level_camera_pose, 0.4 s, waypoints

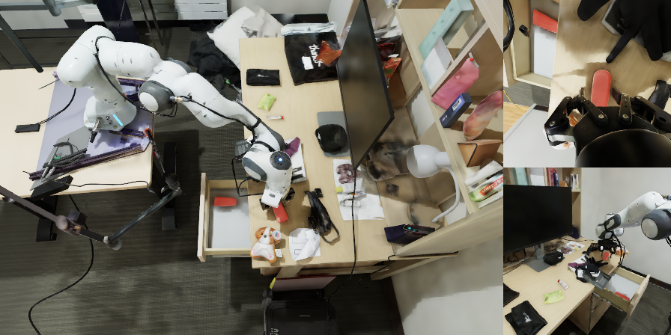R 120 1256 444, 4 99 -10, 93 0 36, 67. Camera 1275, 1 90 44, 100 -1 0
R530814361504599490593500536067

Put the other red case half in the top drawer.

R531815361505599490594499535068
